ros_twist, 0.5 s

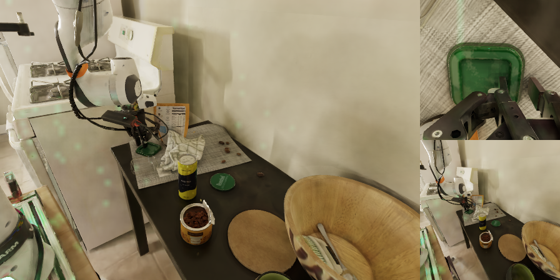R 453 295 19, 7 -2 -100, -34 94 -5, 31. Camera 111 -419 521, 62 58 -53, 71 -70 6

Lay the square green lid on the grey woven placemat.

twist: {linear: {x: -0.023, y: 0.005, z: 0.154}, angular: {x: 0.00, y: 0.00, z: 0.00}}
gripper: {position: 0.056}
